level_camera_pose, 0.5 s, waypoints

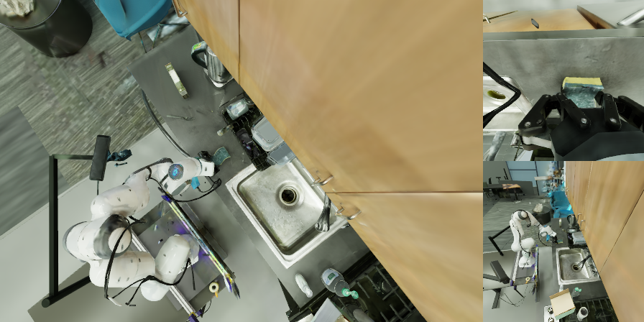R -135 1233 171, 36 90 25, -56 0 83, 61. Camera 1367, 1 99 14, 100 -1 0
R466808293536590525444500583061

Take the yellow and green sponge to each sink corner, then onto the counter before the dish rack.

R469808293538589526444500583021
